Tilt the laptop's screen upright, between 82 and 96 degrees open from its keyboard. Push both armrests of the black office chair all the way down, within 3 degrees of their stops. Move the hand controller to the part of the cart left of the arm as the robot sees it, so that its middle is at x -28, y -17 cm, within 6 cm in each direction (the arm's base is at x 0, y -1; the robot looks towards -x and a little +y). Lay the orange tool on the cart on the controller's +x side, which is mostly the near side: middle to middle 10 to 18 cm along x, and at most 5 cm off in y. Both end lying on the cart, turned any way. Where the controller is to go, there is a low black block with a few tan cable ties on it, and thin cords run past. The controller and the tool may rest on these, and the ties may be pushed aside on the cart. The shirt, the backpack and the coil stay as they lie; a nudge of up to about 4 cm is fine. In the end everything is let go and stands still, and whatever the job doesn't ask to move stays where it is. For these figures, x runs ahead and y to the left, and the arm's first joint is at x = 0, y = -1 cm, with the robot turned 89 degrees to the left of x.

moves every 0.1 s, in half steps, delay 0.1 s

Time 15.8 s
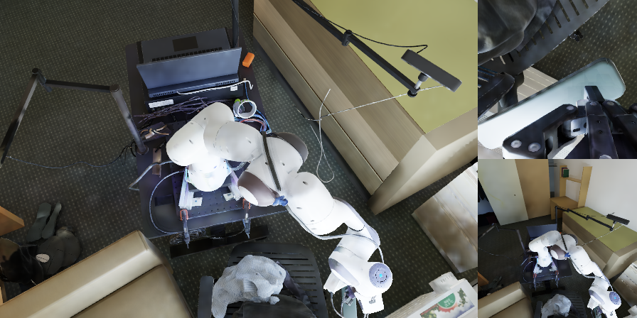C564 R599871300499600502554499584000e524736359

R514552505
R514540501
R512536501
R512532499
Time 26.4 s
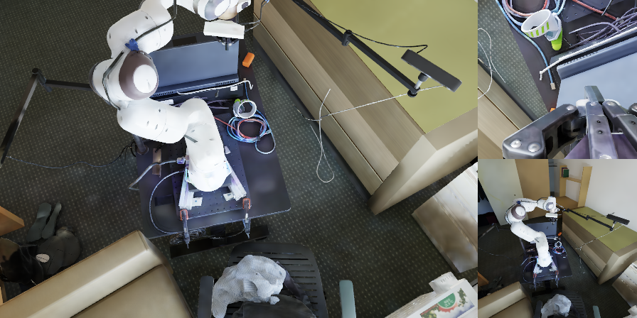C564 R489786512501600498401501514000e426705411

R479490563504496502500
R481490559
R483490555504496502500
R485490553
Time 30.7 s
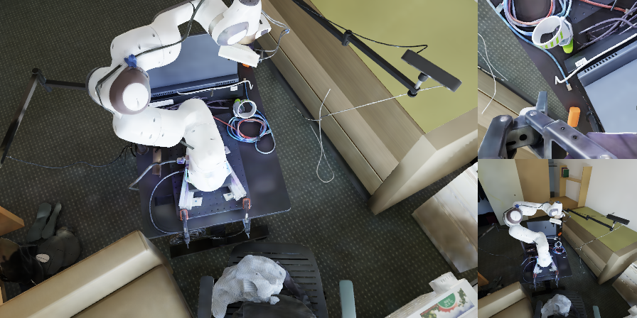C564 R502792495495599513405491530088e421708404

hold
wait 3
R502506500498502502500e508494506
R510516493492506504500e517486517
R523534479482512505500e534474532
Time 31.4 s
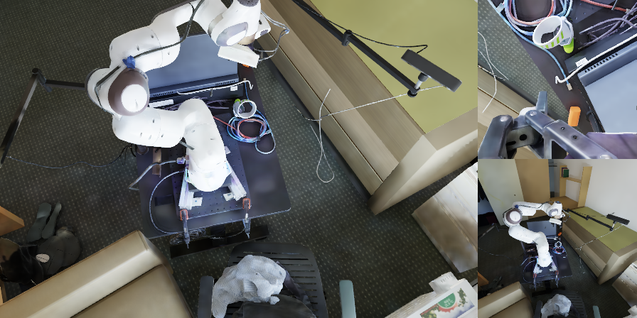C564 R502792495495599513405491531088e421708404

R540554464472520507500e555460551
R557574451460528508500e581448568
R565590441451532510500e610438584
R567598435447534511500e640432589
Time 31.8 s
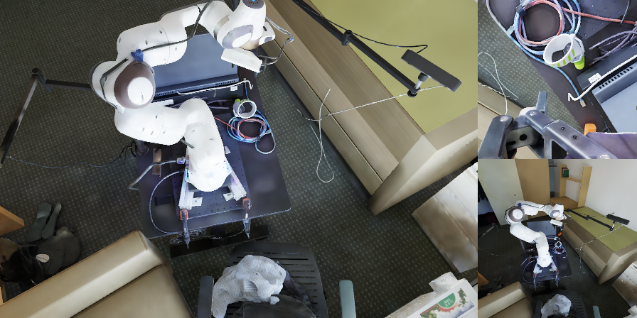C564 R508801487494600498409495542088e428704409

R565600435445536513500e668432589
R561600439447534515500e696438582
R559600447449534515500e721448571
R554600457455532514500e740462554
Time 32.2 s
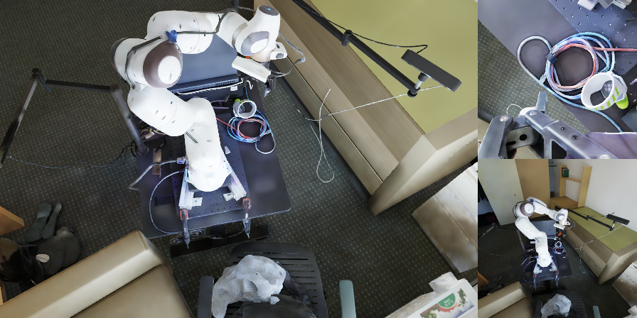C564 R517816473488595472418506557088e447697419

R550600470463528512500e755480531
R545598488473526513500e762500503
R542594504484526509500e763522479
R541590520492526508500e757542457
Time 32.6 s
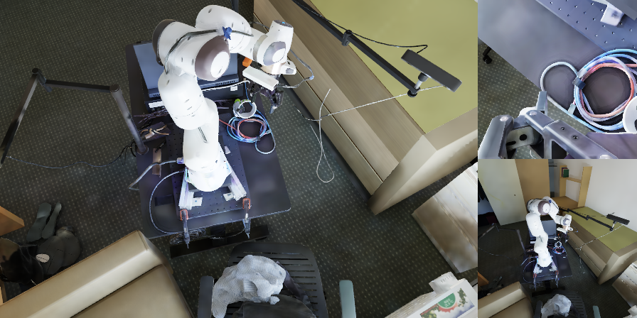C564 R524830465481588457424514564088e477694423

R542582536502528504500e746562430
R547570554512530501500e731578406
R548558571522534499500e708592390
R552544579526536495500e680602381
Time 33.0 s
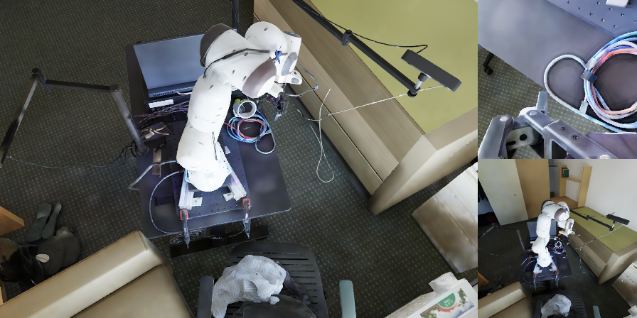C564 R530842468478589460432515572088e505701415

R554530583530536496500e652606380
R556516581530536494500e624606384
R556506575530536494500e600600393
R555498565526532493500e577590406
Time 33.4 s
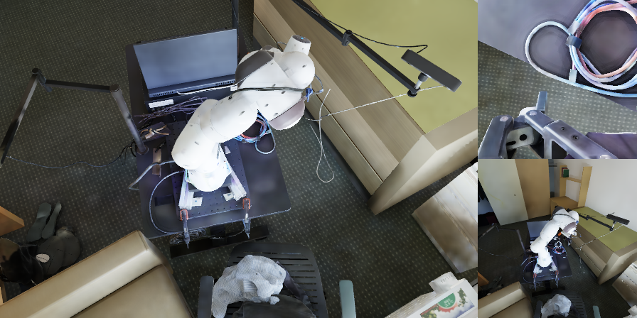C564 R537846478476595478445506583088e525713400

R549494551522528495500e556576423
R538492538514522495500e539556444
R529492524508514496500e524538465
R521492515504510496500
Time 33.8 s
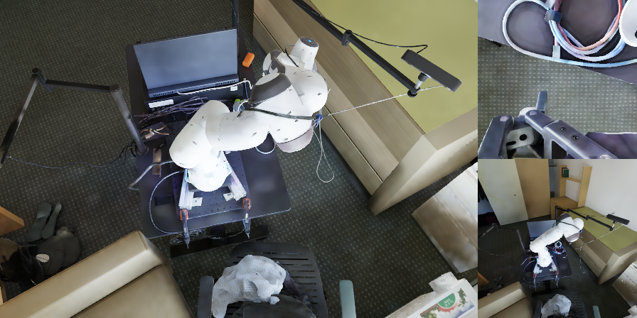C564 R541846483475596487452499588088e531720393

R520492507500506494500
R522492501498506494500
R522492499498504494500
R522492497498504494500
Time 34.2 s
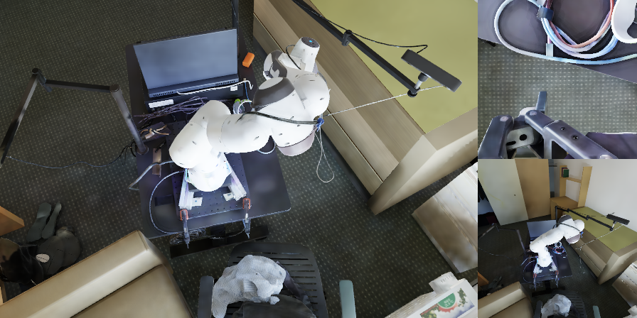C564 R541846485475596489453498588088e532722391

R518494497498504496500
R512496495
R506498494
R500500496
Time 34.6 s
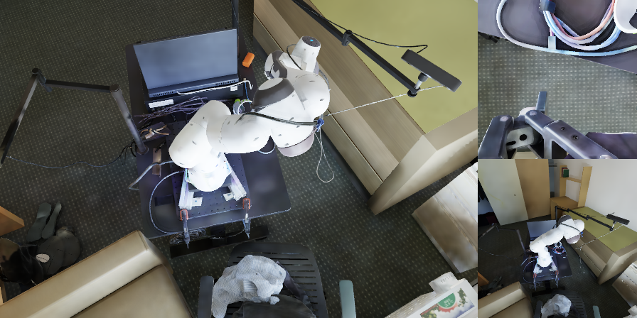C564 R543845484477597489455500589088e532722391

hold
hold
hold
hold
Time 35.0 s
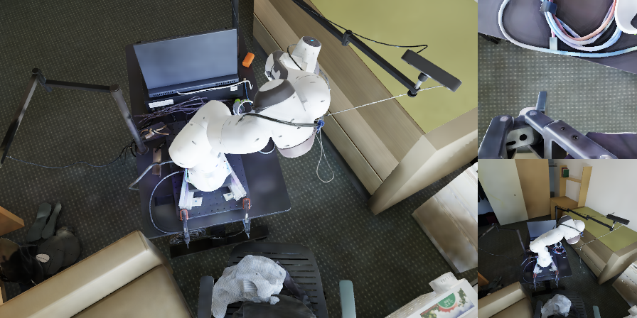C564 R543845484476596488455500589088e532723391

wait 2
R493508528500506504500
R483514553500514508500
R474522579499520512500
R467528592499522516500
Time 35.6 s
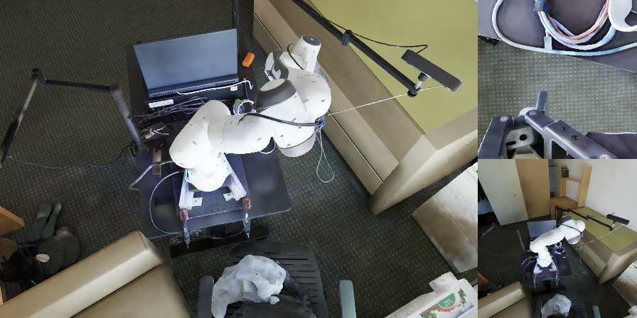C564 R541847490474596490460499592088e535726395

R465532600499524518500
R474526579499520516500
R476526579499522516500
R476524581501524516500
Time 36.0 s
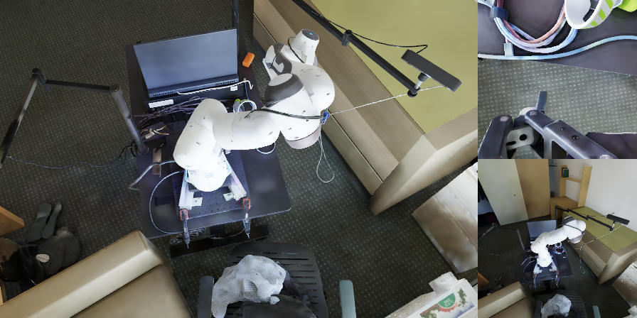C564 R537850501468594491468498595088e540731402

R473526589501526516500
R478522575501520514500
R476522581501522514500
R476522587503526514500
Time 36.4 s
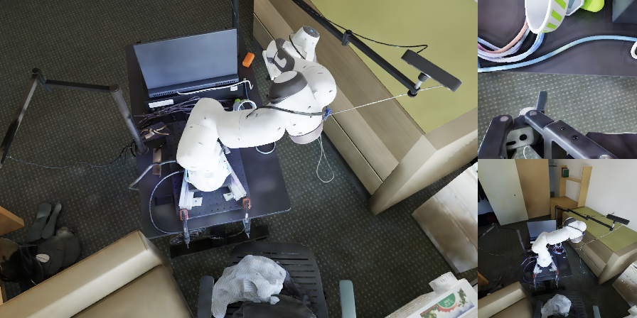C564 R533852511462592494478498597088e543737410

R473524597503530514500
R480520579503524512500
R478520581503528510500
R478520587503534510500
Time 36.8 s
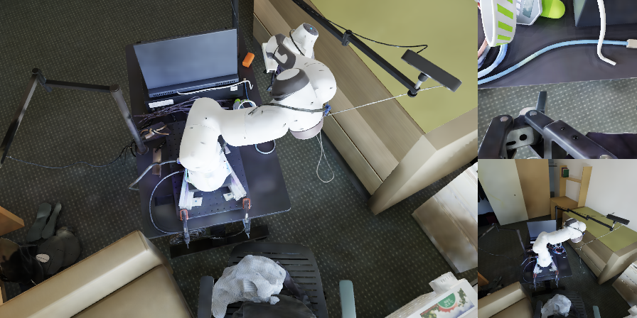C564 R529855524456590499491497600088e545743417

R475520591503536510500
R473520597503538510500
R471518603504540508500
R473518599504540508500
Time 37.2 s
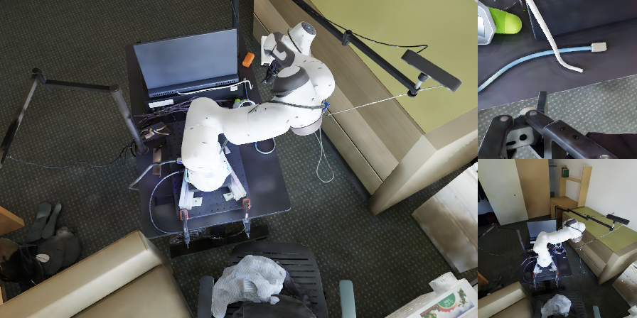C564 R525857535453588507507496600088e546747423

R473516597504538508500
R477516589504536508500
R482514579504534506500
R489512568504530506500
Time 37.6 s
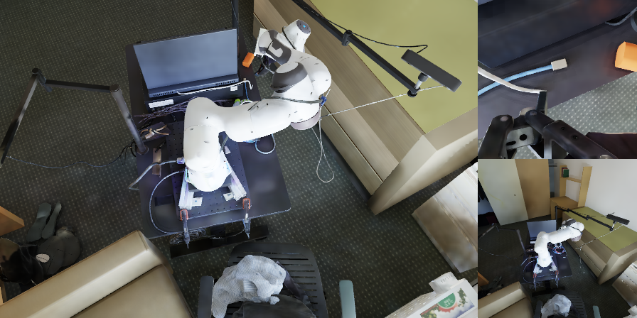C564 R520858547452586515523496597088e546750429

R493510552504522504500
R498508544502520502500
R500506540502518502500
R498506536504516502500
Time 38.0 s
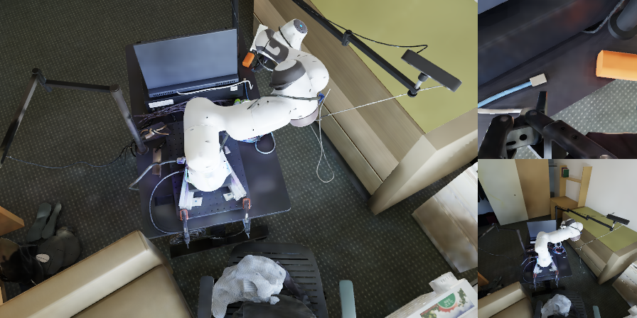C564 R518859553452586519532497595088e545752433

R498506534504514502500
R498506532504514502500
R500506532504514502500
R500506532504514502500
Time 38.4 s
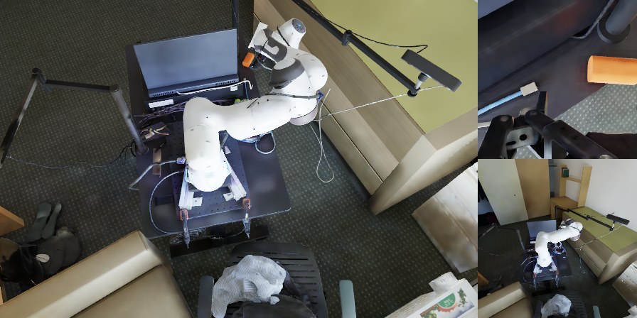C564 R517859556452585522537497593088e545753435

R501506528502512500500
R503506522502508500500
R505506516502506500500
R507504514504506500500
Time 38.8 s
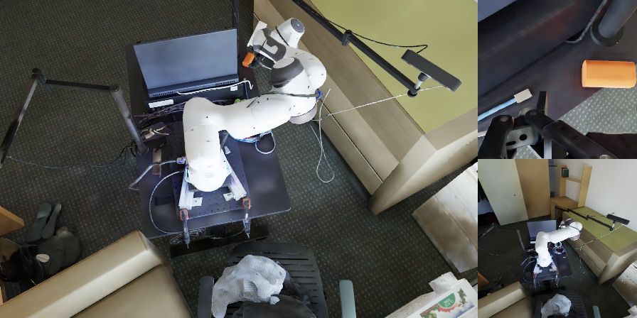C564 R516860558452585522538497592088e544753436

R507504512504506500500
R505504510504506500500
R504504508
R502502504
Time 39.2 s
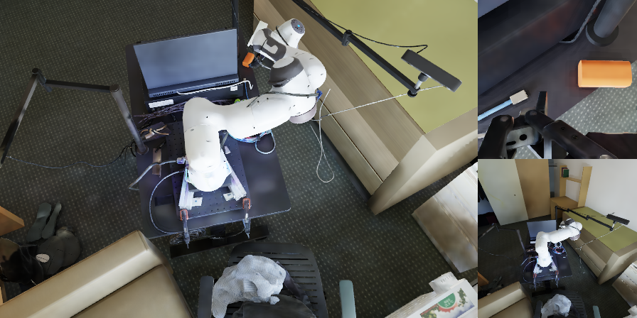C564 R516860559452584525541496591088e544753436

hold
hold
R504498498
R504498496
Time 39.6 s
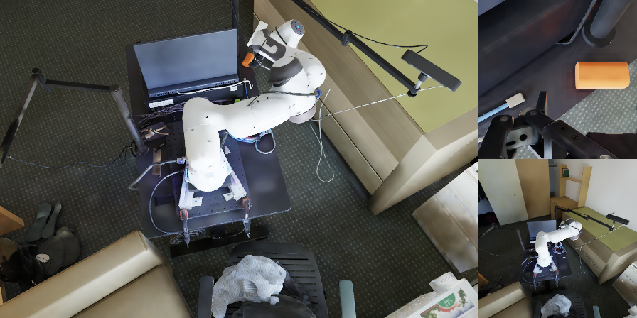C564 R516861560452584526541496591088e544753437

R504498496
R502498496
hold
hold
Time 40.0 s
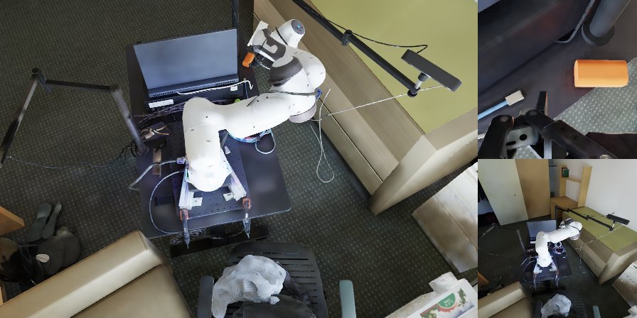C564 R517860560453584526541495591088e544753437

R498500496
R498500496
R498500496
R498500496
R498500496
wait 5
R499504518
R500510536500504500500
R491526552
